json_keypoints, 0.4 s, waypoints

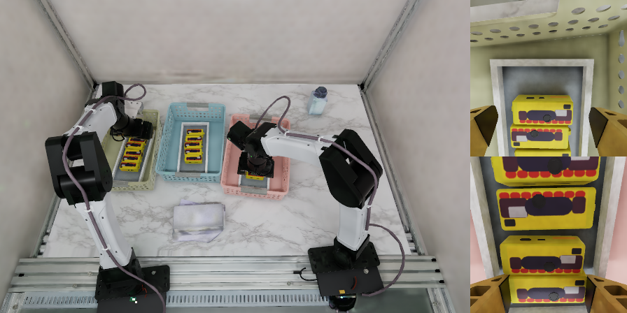R 294 -84 30, 12 -5 -99, -24 -97 2, 60. L 484 318 53, 33 -5 -94, -21 -98 -2, 77. Camera -118 41 856, 50 -7 -86, -11 -99 1
{"right": {"points": [280.2, -78.3, 148.6, 303.9, -45.1, 28.9, 285.1, -122.7, 30.3]}, "left": {"points": [444.4, 324.7, 165.8, 473.6, 270.7, 51.8, 493.7, 365.7, 53.3]}}

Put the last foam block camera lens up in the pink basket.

{"right": {"points": [284.6, -80.4, 147.4, 309.3, -49.7, 28.9, 292.6, -116.3, 28.1]}, "left": {"points": [445.6, 327.3, 141.9, 469.0, 273.5, 26.7, 488.1, 368.1, 26.8]}}
